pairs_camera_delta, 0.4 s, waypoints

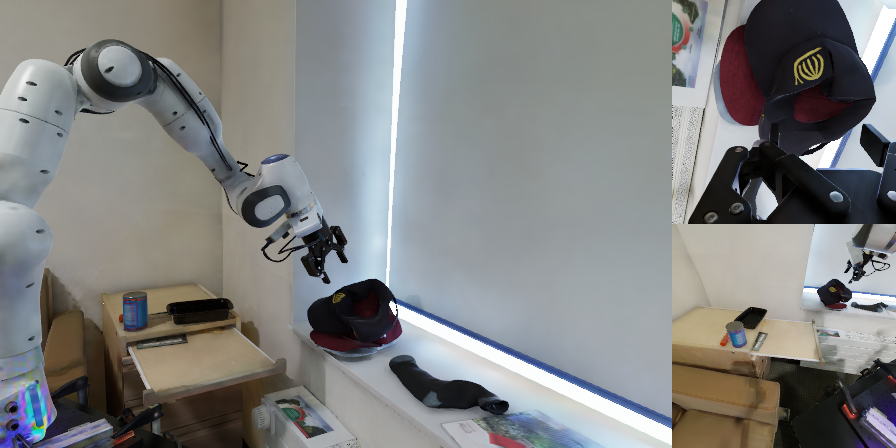R 0 126 1183, 40 81 43, 56 -59 58, 76. Camera 531, 3 -99 -12

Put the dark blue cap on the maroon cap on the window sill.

position x=-25 y=-35 z=-25 rotation rx=-0.6 ry=+0.6 rz=+1.7 grip=+10
